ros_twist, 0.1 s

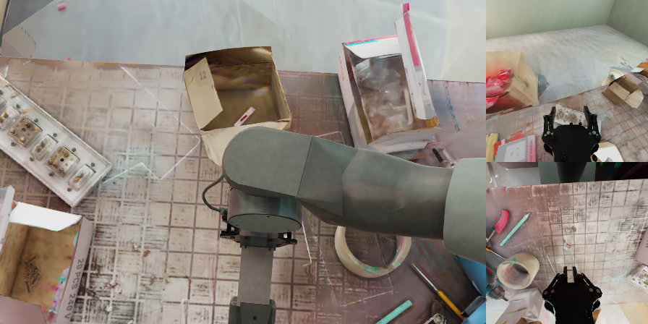R 336 -25 67, 0 0 -100, 4 100 0, 12. L 471 333 212, 80 -23 -56, -26 -96 2, 70. Camera 149 -22 949, 31 3 -95, 9 -100 0

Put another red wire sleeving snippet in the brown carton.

right_twist: {linear: {x: 0.064, y: 0.007, z: 0.032}, angular: {x: 0.05, y: -0.02, z: -0.12}}
right_gripper: {position: 0.000}
left_twist: {linear: {x: 0.000, y: 0.000, z: 0.000}, angular: {x: 0.00, y: 0.00, z: 0.00}}
left_gripper: {position: 0.070}
